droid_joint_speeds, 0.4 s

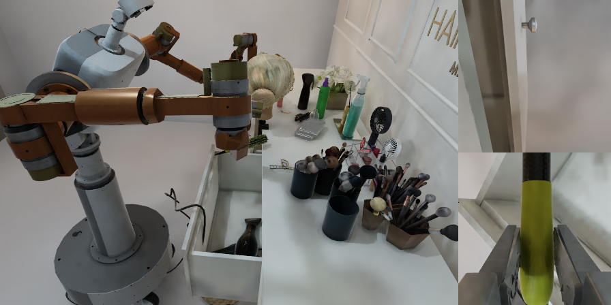R joints 40 71 -15 -92 99 43 52, 375 23 50, -6 50 -86, 56 -70 -45, 15. L joints 8 58 -77 -110 -60 140 35, 427 464 68, -1 1 -100, -100 1 1, 84. Camera 459 -862 643, -8 82 -56, 99 10 0

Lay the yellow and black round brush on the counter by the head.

[-0.04, 0.15, -0.01, 0.52, -0.05, -0.13, 0.39, 1.00, 0.00, 0.00, 0.00, 0.00, 0.00, 0.00, 0.00, 0.00]
